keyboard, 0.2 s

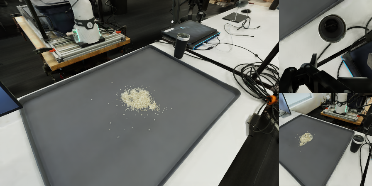R 299 235 815, -6 100 -6, -19 5 98, 88. Camera 454, 2 72 70, 100 -3 0

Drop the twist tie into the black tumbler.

> d1 r1 i1
